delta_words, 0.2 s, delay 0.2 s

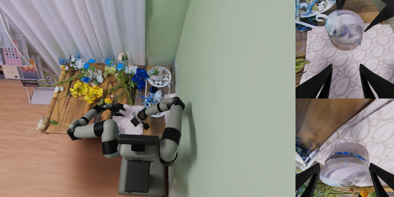R -54 1289 481, -5 94 34, -74 19 -64, 87. L -183 1279 528, 77 62 -15, -19 0 -98, 47. Camera 1362, 1 89 46, 100 -2 0

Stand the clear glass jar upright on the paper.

R right 2 down 1 away 5 tipaway 0 close 13 L right 0 tipaway 0 open 1
